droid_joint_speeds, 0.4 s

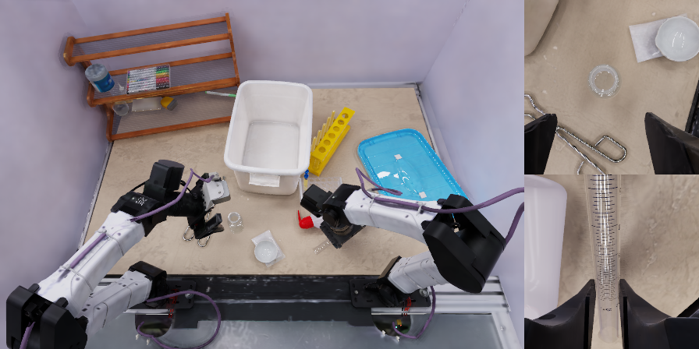R joints 47 82 41 -54 20 105, 149 -181 24, 17 -31 -94, -85 -53 2, 19. L joints -22 54 36 -35 36 39, 184 140 125, 22 -73 -65, -96 -28 -1, 80. Camera -143 6 898, 50 2 -87, 0 -100 -2

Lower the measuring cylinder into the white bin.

[-0.09, -0.23, 0.74, -0.71, 0.01, -0.22, 1.00, -0.02, 0.05, -0.03, 0.01, -0.02, 0.00, 0.10]
